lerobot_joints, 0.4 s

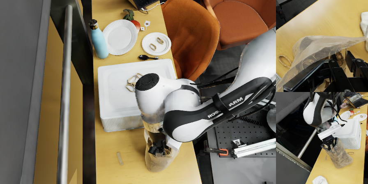R joints 3 24 8 -107 22 119 26, 563 185 197, -23 34 -91, 49 85 19, 24. Camera 656 355 1009, 2 -45 -89, -100 -4 0
{"j1.pos": 3.3, "j2.pos": 23.8, "j3.pos": 7.6, "j4.pos": -106.9, "j5.pos": 21.6, "j6.pos": 118.8, "j7.pos": 26.0, "grip.pos": 27}

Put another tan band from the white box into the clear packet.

{"j1.pos": 3.5, "j2.pos": 23.8, "j3.pos": 7.3, "j4.pos": -106.9, "j5.pos": 21.6, "j6.pos": 118.8, "j7.pos": 26.4, "grip.pos": 4}
